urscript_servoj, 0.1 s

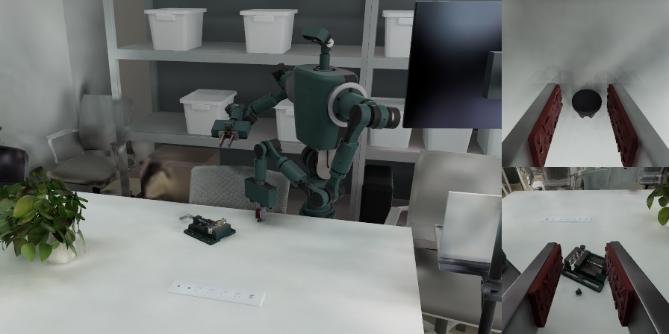R joints 144 -58 11 122 13 -36 -131, 397 -62 283, 49 82 -30, 86 -52 0, 25. L joints -99 -106 153 -99 -1 117 97, 308 108 21, -1 1 -100, -32 95 1, 28. Camera 939 1742 870, -32 -88 -34, -94 34 0
servoj([2.5081, -1.0149, 0.1903, 2.1344, 0.2248, -0.6311, -2.2944]) # right
rq_move(180) # right
servoj([-1.7225, -1.8527, 2.6685, -1.7209, -0.0147, 2.0479, 1.6885]) # left
rq_move(173) # left

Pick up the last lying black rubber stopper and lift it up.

rq_move(179) # right
servoj([-1.7185, -1.8484, 2.6688, -1.7195, -0.0119, 2.0446, 1.6897]) # left
rq_move(175) # left
